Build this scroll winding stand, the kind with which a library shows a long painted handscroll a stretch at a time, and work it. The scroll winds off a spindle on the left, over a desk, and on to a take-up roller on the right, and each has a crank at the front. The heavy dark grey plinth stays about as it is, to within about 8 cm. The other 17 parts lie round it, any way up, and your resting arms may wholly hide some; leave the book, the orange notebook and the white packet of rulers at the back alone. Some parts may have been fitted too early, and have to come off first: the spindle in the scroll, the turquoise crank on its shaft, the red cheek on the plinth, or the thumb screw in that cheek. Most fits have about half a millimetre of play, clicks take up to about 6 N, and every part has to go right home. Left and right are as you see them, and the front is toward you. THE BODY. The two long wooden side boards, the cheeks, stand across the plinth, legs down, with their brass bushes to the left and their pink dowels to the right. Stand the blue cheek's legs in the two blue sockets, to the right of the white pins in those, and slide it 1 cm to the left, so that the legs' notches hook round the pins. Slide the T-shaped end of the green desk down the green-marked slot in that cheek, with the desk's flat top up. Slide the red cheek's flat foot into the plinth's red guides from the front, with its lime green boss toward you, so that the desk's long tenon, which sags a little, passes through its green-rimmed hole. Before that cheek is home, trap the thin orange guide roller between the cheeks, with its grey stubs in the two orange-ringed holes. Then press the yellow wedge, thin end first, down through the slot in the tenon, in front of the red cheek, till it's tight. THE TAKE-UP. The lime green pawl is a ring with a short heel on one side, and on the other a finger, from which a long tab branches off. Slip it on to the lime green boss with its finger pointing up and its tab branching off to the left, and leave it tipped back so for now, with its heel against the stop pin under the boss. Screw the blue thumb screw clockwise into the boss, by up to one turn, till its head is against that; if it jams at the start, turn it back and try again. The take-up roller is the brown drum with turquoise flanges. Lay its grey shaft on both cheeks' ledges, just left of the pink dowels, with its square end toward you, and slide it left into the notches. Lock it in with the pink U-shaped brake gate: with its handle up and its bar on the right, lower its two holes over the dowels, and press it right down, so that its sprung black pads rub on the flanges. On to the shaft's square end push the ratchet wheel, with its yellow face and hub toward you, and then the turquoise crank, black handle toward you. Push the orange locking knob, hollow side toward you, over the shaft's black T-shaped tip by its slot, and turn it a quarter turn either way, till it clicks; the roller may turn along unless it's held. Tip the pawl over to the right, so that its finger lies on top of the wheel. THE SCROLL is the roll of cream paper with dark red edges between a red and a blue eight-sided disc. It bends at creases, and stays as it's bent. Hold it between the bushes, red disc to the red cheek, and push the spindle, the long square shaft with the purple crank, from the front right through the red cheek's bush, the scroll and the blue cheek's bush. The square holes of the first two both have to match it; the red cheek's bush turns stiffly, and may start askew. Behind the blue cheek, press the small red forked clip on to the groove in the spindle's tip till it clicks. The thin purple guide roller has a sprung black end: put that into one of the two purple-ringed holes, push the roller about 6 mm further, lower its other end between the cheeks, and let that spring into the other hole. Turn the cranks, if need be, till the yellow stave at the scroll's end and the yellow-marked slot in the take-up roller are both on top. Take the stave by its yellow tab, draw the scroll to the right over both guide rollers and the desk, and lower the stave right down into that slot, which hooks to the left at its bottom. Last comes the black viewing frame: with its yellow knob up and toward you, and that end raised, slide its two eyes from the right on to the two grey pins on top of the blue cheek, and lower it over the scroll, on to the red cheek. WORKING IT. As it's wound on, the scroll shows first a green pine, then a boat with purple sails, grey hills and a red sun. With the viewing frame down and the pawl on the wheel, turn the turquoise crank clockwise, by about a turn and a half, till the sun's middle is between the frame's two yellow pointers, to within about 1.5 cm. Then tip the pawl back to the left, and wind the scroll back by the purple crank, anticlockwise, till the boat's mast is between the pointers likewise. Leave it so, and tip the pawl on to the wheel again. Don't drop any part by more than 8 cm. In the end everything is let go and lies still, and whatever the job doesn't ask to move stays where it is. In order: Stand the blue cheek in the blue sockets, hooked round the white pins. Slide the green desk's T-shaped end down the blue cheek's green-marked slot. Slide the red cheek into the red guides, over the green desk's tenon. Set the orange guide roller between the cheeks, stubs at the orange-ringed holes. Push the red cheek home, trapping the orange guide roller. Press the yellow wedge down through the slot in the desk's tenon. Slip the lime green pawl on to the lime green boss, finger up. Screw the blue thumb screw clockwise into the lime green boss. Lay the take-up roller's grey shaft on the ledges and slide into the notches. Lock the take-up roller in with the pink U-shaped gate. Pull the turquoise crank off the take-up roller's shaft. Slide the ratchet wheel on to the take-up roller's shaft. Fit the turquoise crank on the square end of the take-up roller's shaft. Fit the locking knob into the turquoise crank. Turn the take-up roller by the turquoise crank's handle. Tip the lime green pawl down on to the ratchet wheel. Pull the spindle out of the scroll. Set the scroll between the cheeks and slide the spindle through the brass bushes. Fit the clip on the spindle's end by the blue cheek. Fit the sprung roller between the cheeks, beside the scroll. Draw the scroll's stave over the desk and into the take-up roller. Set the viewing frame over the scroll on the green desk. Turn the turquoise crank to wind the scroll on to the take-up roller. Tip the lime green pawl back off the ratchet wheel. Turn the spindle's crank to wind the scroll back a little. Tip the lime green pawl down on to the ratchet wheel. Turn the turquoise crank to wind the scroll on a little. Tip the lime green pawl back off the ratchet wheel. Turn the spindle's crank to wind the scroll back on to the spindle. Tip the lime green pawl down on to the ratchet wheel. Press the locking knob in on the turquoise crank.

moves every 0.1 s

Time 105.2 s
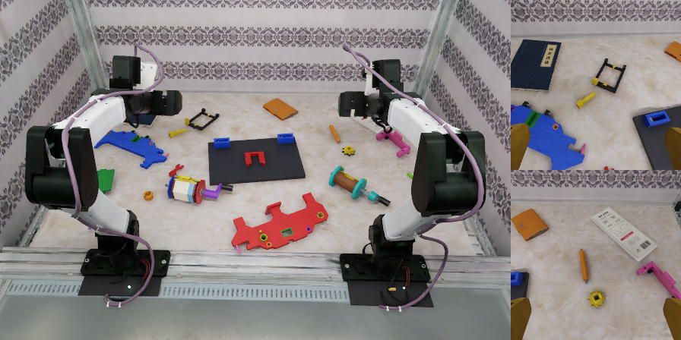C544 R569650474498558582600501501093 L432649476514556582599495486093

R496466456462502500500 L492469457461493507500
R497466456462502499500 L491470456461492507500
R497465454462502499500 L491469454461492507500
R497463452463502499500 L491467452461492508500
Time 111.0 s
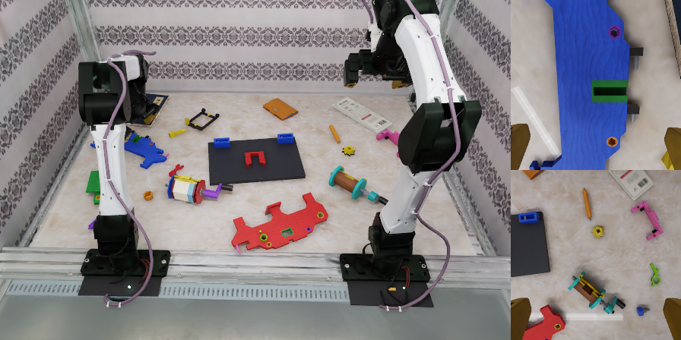C544 R567629460500589545600501499093 L404692493478597512548500588093

L495503499
L498503499
L500503499
L500503499
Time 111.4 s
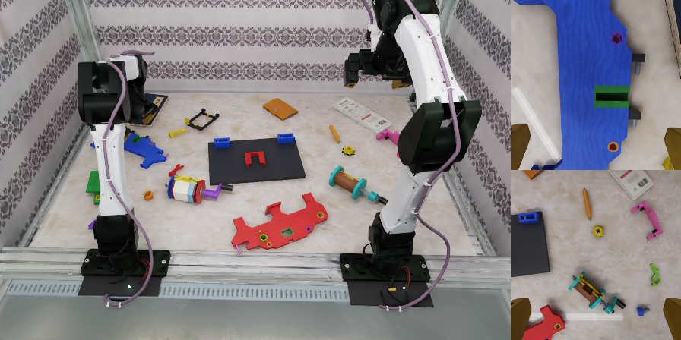C544 R567629460500589545600501499093 L404692494477597512547500588093

L500503499
L500502499
hold
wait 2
L496510504501500501500
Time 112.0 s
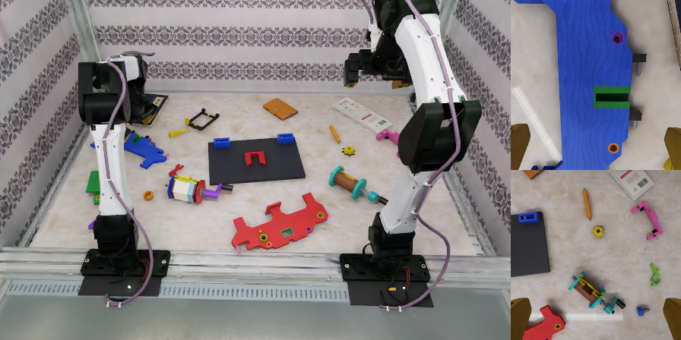C544 R567629460500589545600501499093 L403692494477597512547500588093

L492518507502500501500
L491522509503500501500
L491522509503501501500
L493516510504502501500
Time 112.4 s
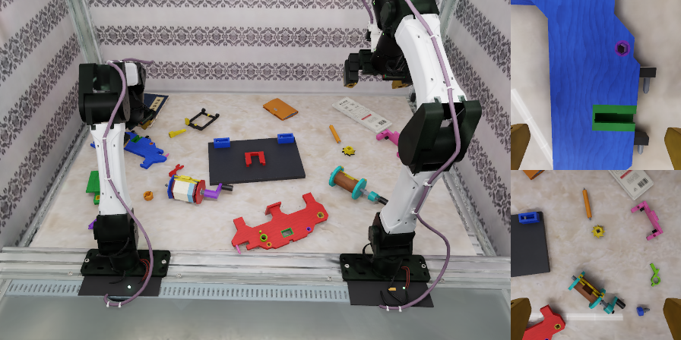C544 R567629460500589545600501499093 L401699495476596513546499589093

L495511511504502501500
L497509505502502501500
L498508501499502500500
L499509496498502500500
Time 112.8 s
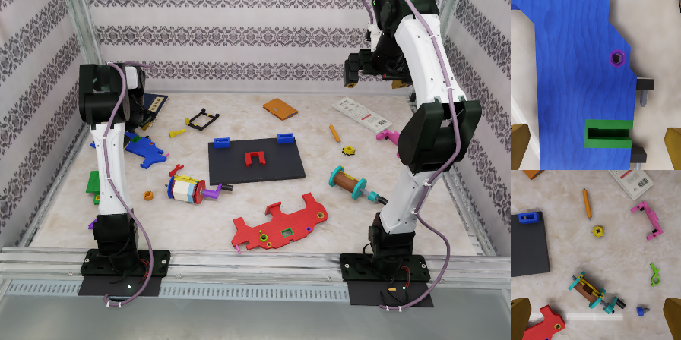C544 R567629460500589545600501499093 L400701497476596515545497589093

L500509494497502500500
L500509493496502500500
L501508494496502500500
L501506495497502500500
